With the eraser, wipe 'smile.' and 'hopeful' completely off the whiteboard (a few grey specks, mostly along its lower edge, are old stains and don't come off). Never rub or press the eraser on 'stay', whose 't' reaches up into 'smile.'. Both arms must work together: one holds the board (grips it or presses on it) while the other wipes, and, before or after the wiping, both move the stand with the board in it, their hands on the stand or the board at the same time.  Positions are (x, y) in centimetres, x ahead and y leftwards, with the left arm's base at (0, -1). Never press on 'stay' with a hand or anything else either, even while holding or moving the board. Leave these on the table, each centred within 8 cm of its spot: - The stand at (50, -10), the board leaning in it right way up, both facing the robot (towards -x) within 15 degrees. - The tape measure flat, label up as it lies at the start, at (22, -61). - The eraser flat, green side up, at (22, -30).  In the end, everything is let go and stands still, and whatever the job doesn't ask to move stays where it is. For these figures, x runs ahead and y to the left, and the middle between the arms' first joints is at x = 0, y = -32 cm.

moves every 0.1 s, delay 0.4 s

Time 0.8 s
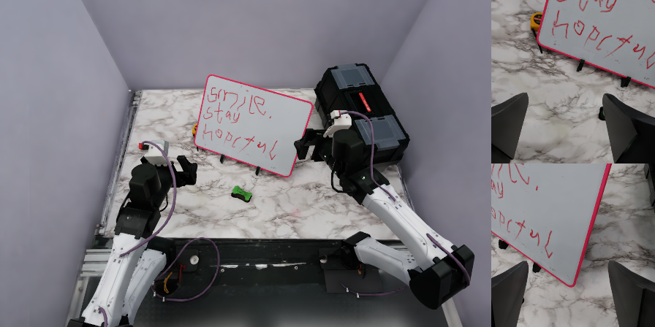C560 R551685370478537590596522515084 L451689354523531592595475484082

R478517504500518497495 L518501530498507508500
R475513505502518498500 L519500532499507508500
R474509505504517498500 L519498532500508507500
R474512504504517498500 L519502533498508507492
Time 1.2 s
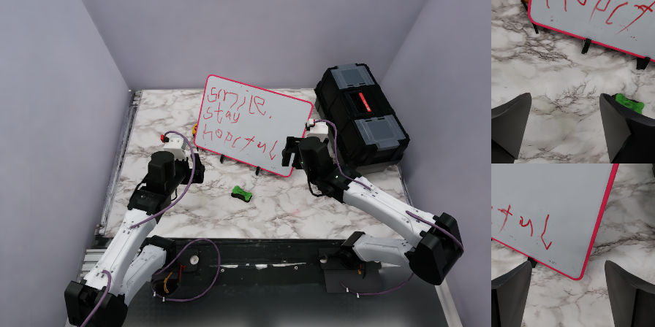C560 R542698368491547588599514502077 L456703360525550583597482481076

R475514504505518497500 L519504533497508507492
R475513504505517497500 L520504533497508507494
R474515504506517497492 L521507532496508507495
R475515503506517496492 L521508531495508507500
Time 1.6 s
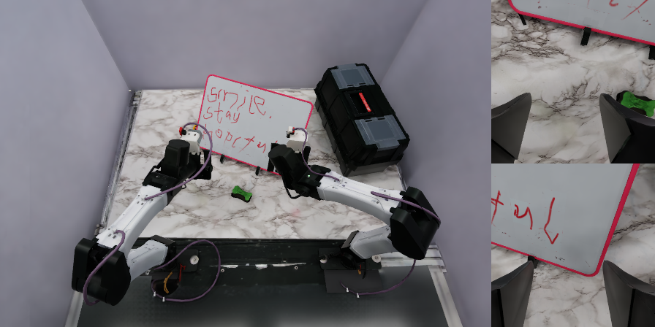C560 R534707368503550586599509492073 L461711365526561575596488477076

R477513502506516496494 L520509528495508507500
R486506501506513496500 L514504520497507505500
R491503500506511496495 L511503515497506505500
R494500500506510496495 L509500513497505504500
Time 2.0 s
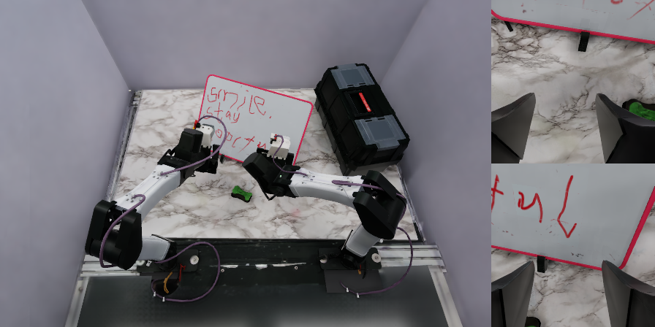C560 R523717369517550585598503479068 L466719373525572565595493471066

R491499502506508496500 L511499515497505504500
R491501500505507495500 L510501513497505503500
R494500499505506495500 L509500510498505503500
R495496500505505495500 L507498508498504502500
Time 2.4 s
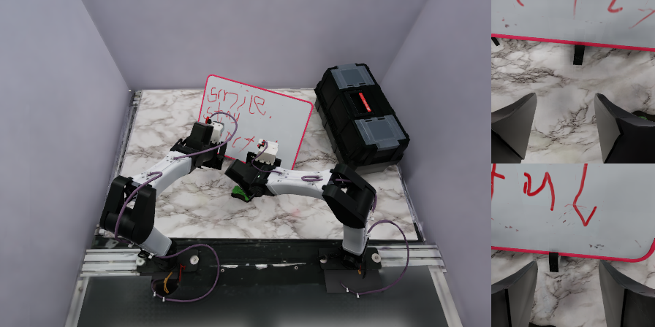C560 R517724369526549583595501470064 L470724378524578558594497467065

R496495500505504495500 L508496508499504502500
R496494500505504495500 L508496509499504502500
R496495500505503495500 L508497509499504502500
R496495500505503495500 L507497508499504501500
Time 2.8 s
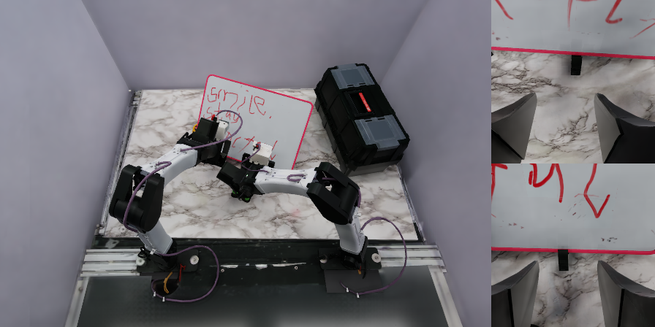C560 R513728369532548581593501463060 L472728381522582553593499464065

R498492499505502495500 L506495506500503501500
R499490500505501495500 L505492505
R500488500505501495500 L505490505
R500488501505500495500 L505490506502502499500
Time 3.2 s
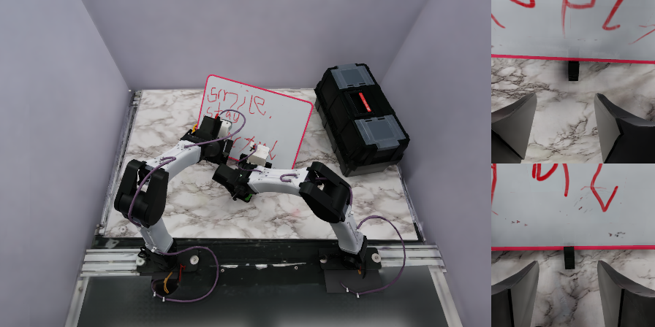C560 R511730369535548581592500460060 L474729383521584550592500462065

R500488501505500496500 L504490506
R500489501505500496500 L504492505
R500490501504500496500 L503495502
R500492501503500497500 L501498500
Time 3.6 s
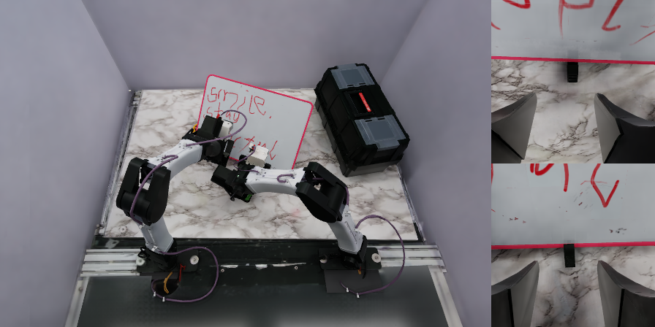C560 R511730369536548580591500459060 L474730383521585549592500461065

R501496501
R502500500
hold
hold
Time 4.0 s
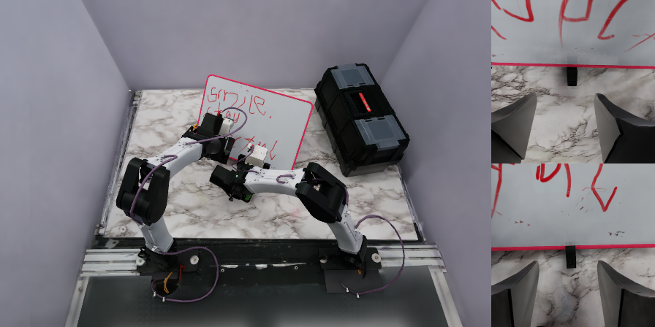C560 R511728369537544582591499459060 L475728385522583551592500460065

hold
hold
R502509502 L501506502
R504517503 L503512503
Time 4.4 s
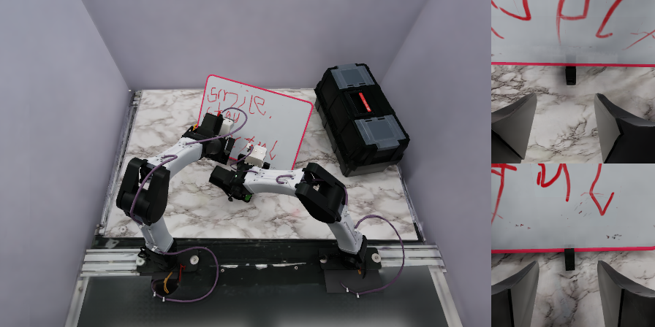C560 R511727369538543582591498459060 L475728384522584550591500459065

R504518503 L503512503
R508523503499499499500 L504515504
R509523504 L504515504
R510522505 L504515504502500500500
R508518505 L503515503
R507513504 L502515501
R508510504 L501516500
